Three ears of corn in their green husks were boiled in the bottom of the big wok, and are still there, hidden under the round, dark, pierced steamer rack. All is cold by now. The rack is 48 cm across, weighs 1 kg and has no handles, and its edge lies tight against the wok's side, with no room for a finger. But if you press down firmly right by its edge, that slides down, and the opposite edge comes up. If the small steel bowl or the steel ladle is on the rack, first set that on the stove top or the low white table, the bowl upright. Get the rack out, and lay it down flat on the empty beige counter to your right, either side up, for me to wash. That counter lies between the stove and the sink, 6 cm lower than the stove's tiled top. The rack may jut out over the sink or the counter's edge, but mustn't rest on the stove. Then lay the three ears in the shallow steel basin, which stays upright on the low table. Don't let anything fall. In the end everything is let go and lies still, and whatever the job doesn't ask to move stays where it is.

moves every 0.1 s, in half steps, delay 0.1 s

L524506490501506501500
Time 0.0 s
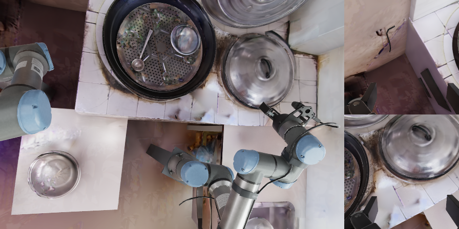C574 R662702267525586546587501450087 L430708399525588540585500448088

L545514480503512506500
L582524466504520510500
L598530459506524511500
L623536448507530513500
L631540445507534516500
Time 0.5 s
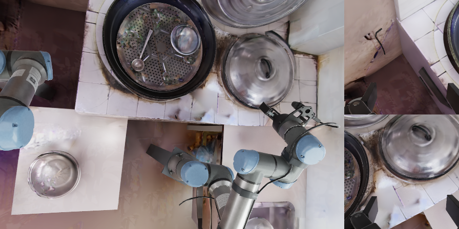C574 R662702267525586546587501450087 L445712392525588540577506437088

L640542442508536517500
L639544443508536517500
L639544440507534516500
L639542440507534516500
L639542440507534516500
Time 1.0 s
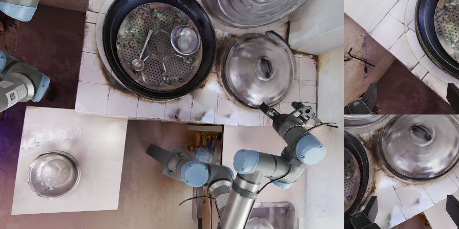C574 R662702267525586546587501450087 L477722379525589538555519419088

L640540442508536517500
L640542442508536517500
L640540442508536517500
L640542442507534516500
L640540442507536516500
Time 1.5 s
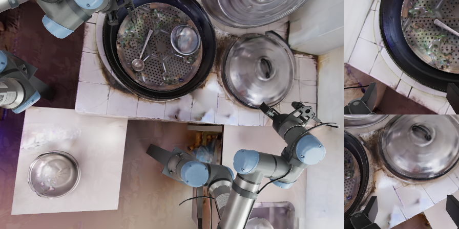C574 R662702267525586546587501450087 L509731365524590537527530409088

L640542442508536514500
L639540440510536516500
L639542440508534517500
L640542442508536517500
L639544443507536516500
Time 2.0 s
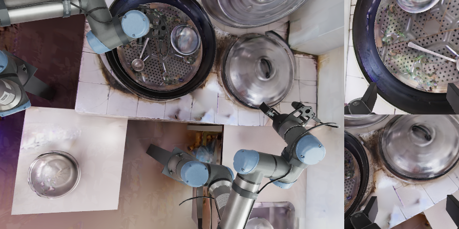C574 R662702267525586546587501450087 L541740352523590537497538408088

L639546443507536516500
L637550445507534516500
L637558448508534517500
L630574460508532514486
L624586472507528513486
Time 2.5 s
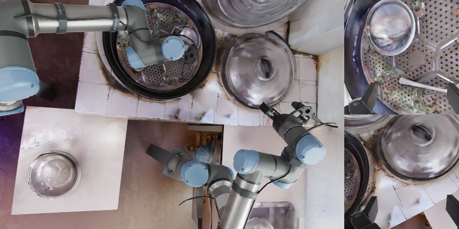C574 R662702267525586546587501450087 L573752339522591536467541415087

L591604503504518510467
L562614523503510506479
L530596533501502501472
L518570527500500500487
L506534514500500500492
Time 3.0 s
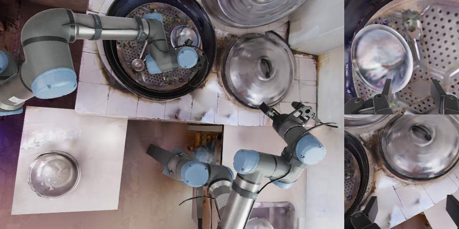C574 R662702267525586546587501450087 L589773341521591536456542421049

L501516507
hold
hold
hold
L504520504
L510538510497500500500
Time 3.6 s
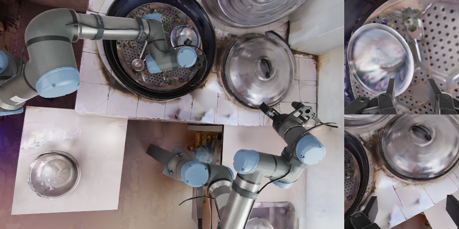C574 R662702267525586546587501450087 L590777342521591536456542421045

L517570523
L521588530
L521586530
L517572525
L513554521
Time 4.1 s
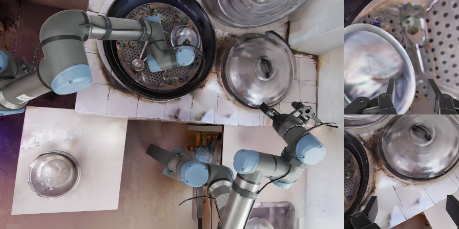C574 R662702267525586546587501450087 L594792347521591535456541420045

L511548520
L507526510499500501460
L503508503499500501460
L499496499499500501460
L500498500500500500471
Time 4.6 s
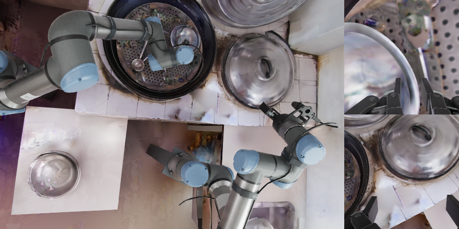C574 R662702267525586546587501450087 L595799350521592534455540420021

L500498500500500500486
L500500500500500500493
L500500500500500500493
L500500500500500500493
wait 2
L500480500
L500460500
R477512511499500501500 L496412496
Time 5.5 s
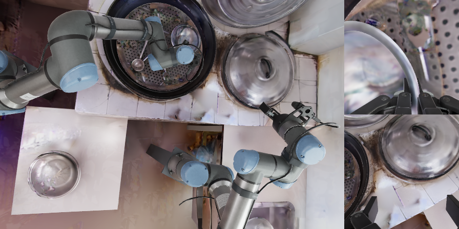C574 R662702267525586546587501450087 L595798350520592534455540420007

R456524521496498501500 L492376494
R425542535492496503494 L453378468
R412550542490496504494 L415408443
R391562552489496506490 L381454421499500501493
R383566558487496504500 L375476418
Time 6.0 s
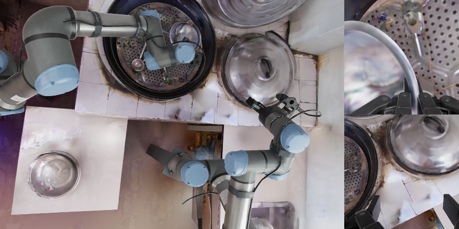C574 R648710274522588542588501452081 L585776343520592534455540420007

R374572561486496503491 L371494414
R374572561486496506500 L370496412497500500493
R374572561486496506492 L371496414
R374572564486494506500 L371496414
R373572562487494504492 L371496414
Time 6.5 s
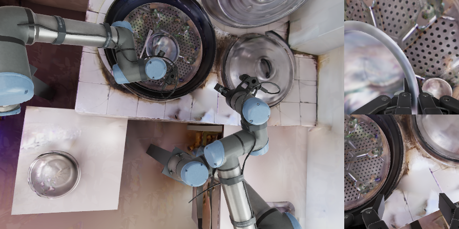C574 R620726288517593533589500455070 L555775324519593532455538419007

R374572561486496506495 L370496415499500501493
R374570561486496506491 L370498415
R373570562486496506495 L370498415
R373568562489494506491 L368498414499500501493
R373570562489496506495 L368498414
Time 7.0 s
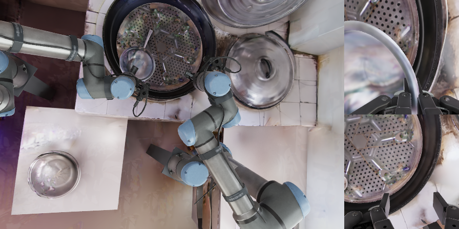C574 R591742302512597523591498459059 L525775304518593532454536419007

R373568562487496507491 L368498414
R373570562486496506495 L370498415499500501493
R373568562486494506492 L370502415
R373570562487494504500 L370508415
R381564557489496506492 L402558436
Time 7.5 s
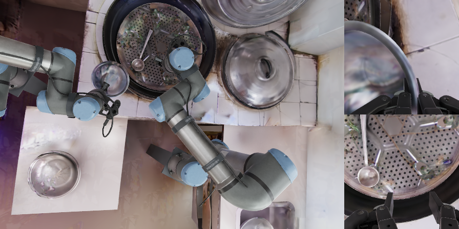C574 R562758316507599513593498462048 L495775284517594530454535418007

R391560552489496506500 L435602458
R414546541490498504494 L475620483
R428538535492498503500 L489602492
R462520518 L500564500
R483510508 L499540501
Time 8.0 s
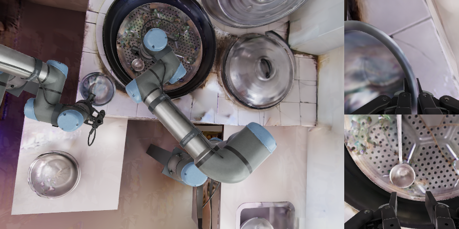C574 R541770326504600505593498464039 L483795277517594530454535418007

L500518500
L500518500
L500510500
L500506500
hold
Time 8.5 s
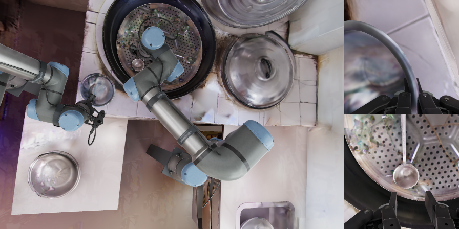C574 R540771327504600504594498465039 L483800277517594530454535418007

hold
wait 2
L500500500499500501529
L500500500499500501529
L500500500499500501529
L501498501500500500518
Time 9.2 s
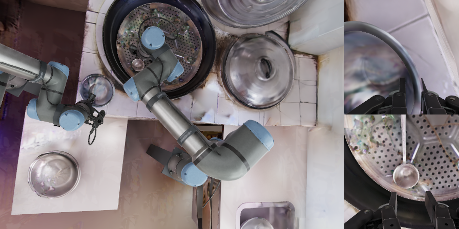C574 R540771327504600504594498465039 L483800277516594530454534418023

L501498501500500500507
hold
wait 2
R503512508
R506526517
R514560540
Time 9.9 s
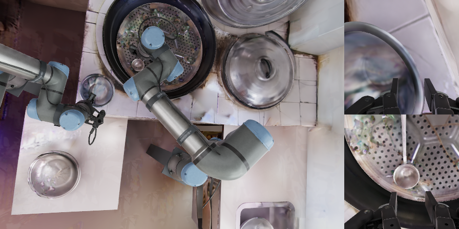C574 R540772328504600504594498465039 L483800277516594530454534418036

R520584557
R526606568500500500493
R524608569500500500493
R518596549500500500493
R511582528
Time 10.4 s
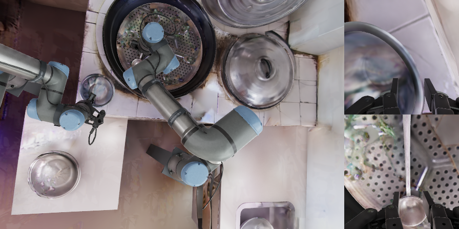C574 R544792341503600505594498465032 L483800277516594530454534418036

R506562508
R504556501
R503538500
R503528497
R503518497
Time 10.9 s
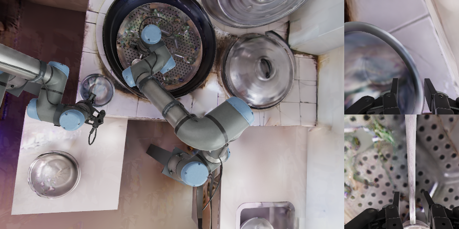C574 R545805343503600505594499465032 L483800277516594530454534418036

R503518497
R503508500500500500468
R503500500500500500468
R501496499500500500470
R501496499500500500487
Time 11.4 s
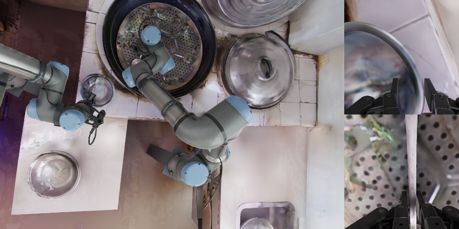C574 R545807343503600505594499465011 L483800277516594530454534418036

R501498499500500500491
R501498499500500500491
R501498499500500500491
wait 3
R501482499
R500464500
R500418500
